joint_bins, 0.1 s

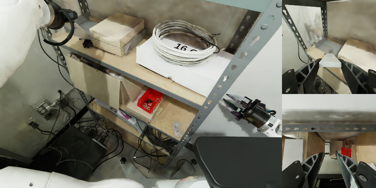R joints -66 10 27 -116 156 15 41, 403 -243 271, 75 67 0, 0 0 -100, 34. L joints 100 33 -114 -79 -127 45 12, 561 452 556, 86 6 -51, 7 -100 1, 46. Camera 21 159 800, 61 1 -79, 1 -100 0

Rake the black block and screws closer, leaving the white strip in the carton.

128 128 128 128 128 128 128 115 111 114 132 115 136 128 134 7
